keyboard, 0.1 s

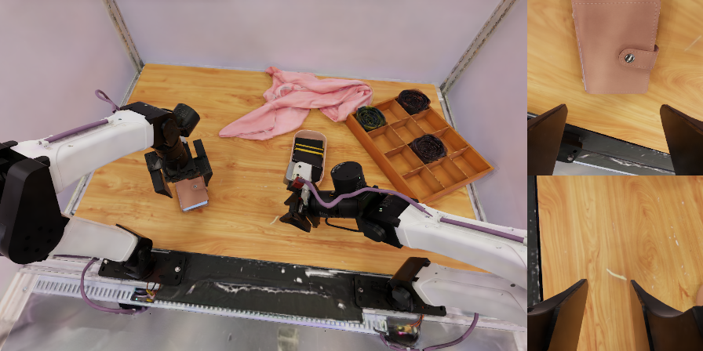R 53 615 261, -85 47 23, 26 1 97, 41. L -198 634 339, -6 99 15, 93 0 37, 88. Camera 714, 0 86 50, 100 0 0

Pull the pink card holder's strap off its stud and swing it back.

R> x1 L> f7
